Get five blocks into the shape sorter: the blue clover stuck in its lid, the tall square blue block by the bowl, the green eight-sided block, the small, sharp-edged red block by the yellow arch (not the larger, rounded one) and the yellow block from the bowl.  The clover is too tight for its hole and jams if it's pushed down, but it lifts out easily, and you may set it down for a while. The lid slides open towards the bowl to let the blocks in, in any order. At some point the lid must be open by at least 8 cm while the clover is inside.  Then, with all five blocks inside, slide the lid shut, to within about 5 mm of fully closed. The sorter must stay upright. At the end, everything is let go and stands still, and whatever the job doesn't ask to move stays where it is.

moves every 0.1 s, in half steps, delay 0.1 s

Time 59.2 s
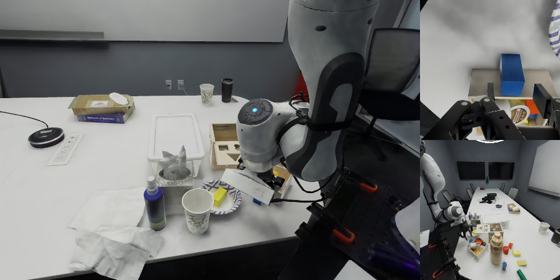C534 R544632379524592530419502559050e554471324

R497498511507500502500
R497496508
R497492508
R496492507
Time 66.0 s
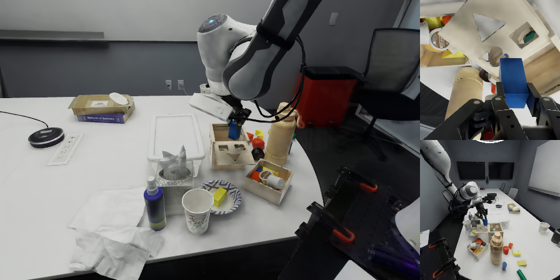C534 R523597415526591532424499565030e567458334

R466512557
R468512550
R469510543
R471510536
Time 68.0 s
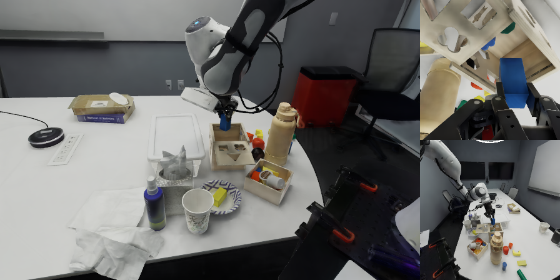C534 R516599434528591532425500566030e559469342

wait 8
R504512504
R508528509
R518554519
R523578527
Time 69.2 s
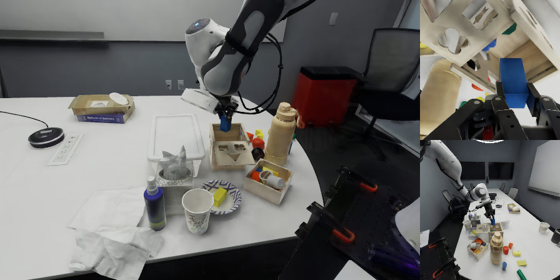C534 R516600434528591531425501566030e559469342

R518574527
R520582533
R519584537
R511566534
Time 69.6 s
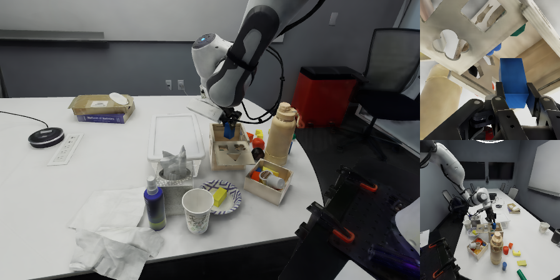C534 R521611436529591530426501567030e556474346

R516568543
R516566546
R513554540
R509554536
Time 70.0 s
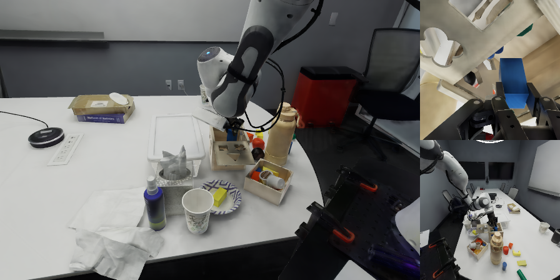C534 R524618440529591530426501567030e554480350

R505552528
R499550523
R497542520
R497538517
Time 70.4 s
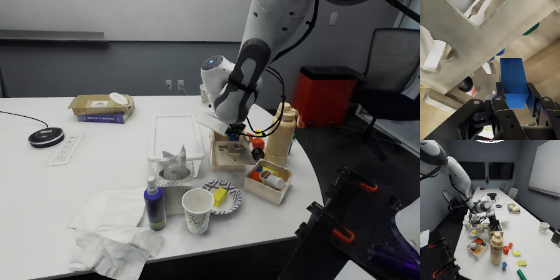C534 R527626443529591530426501568030e553485354

R495534515
R495530515
R494530514
R495530513
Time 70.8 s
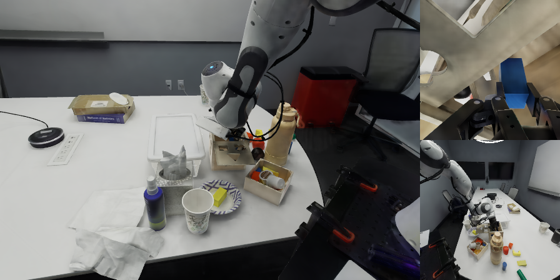C534 R527629444529591530426501567030e552488355

R495530513
R495526513
R495520513
R495516513
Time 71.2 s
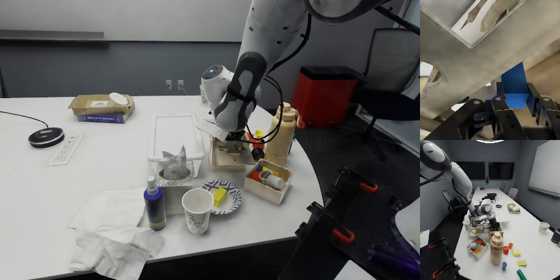C534 R527632444529591530426502567030e551490355

R494512511
R494510511
R496508510
R496508510
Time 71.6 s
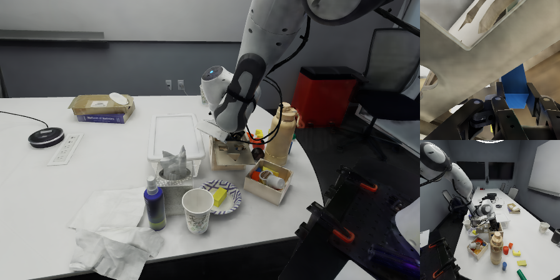C534 R527633444529591530426501567030e551491356

R497508508
R498506507
R500504506
hold
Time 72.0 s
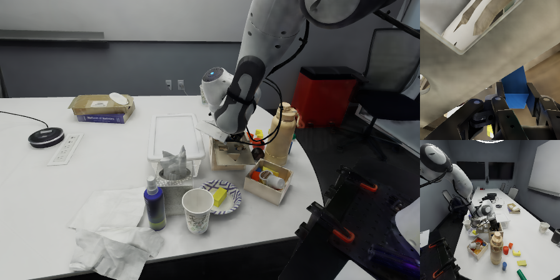C534 R527634445528591531425500566030e551492356

hold
R501496501
R501496501
R503496500
R503496500
hold
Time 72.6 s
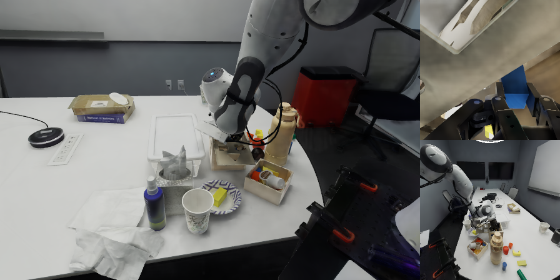C534 R527634446528591531425500566030e551492356

hold
hold
R500498497
R502498493500502500521
R504496490500502500521
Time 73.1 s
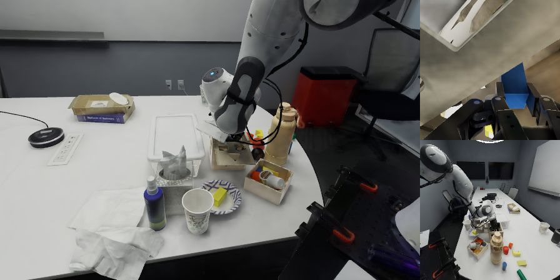C534 R527634446528591532425500566030e551492356

R500480480500502500521
R499462470500502500519
R491430462499502501511
R488404453
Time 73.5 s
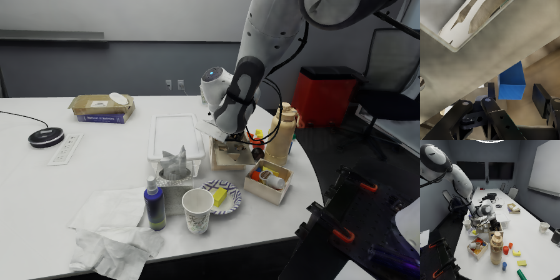C534 R526633446528591532424500565049e551491355

R491372456483504511500
R498350463471504519500
R512358486466490522500
R521374508464478523500
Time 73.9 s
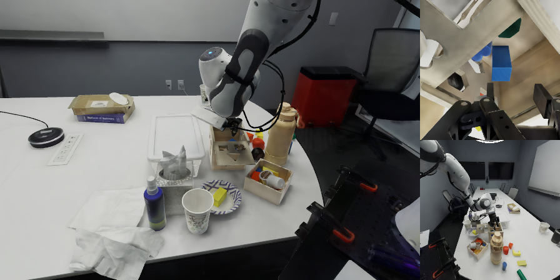C534 R521618443523593528424499565050e556481353

R532414525470464518500
R533452532476454512500
R530484532481450507500
R525502532487448504500
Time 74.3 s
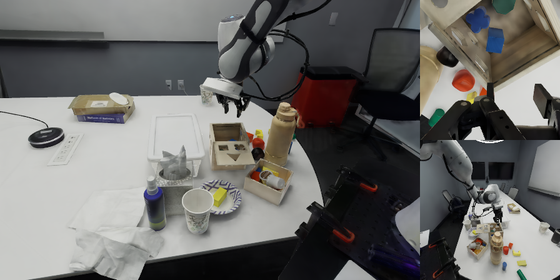C534 R524604450511597520416499554050e569469360

R519506537489446503500
R516502546490444504500
R519502551490444504500
R521502557491446503500
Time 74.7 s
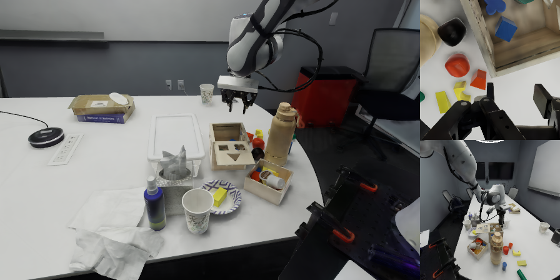C534 R530604456506599516404501529050e575469367

R527506554491446503500
R530510549490446501500
R536512540489446500500
R542512538489446500500
